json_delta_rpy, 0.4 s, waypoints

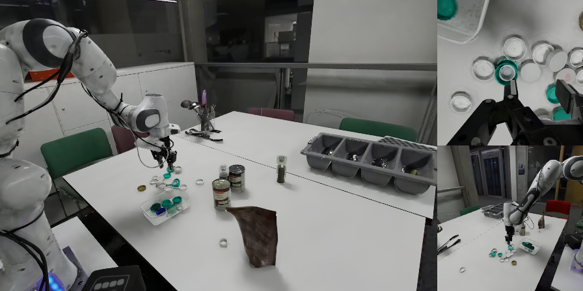R 534 179 108, 2 4 -100, -27 96 3, 50. Camera 29 -668 628, 65 64 -41, 68 -73 -6

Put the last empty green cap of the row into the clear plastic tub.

{"arm": {"position": {"x": 44.1, "y": 82.1, "z": -44.0}, "rotation": {"roll": -2.2, "pitch": 1.1, "yaw": 5.3}}}
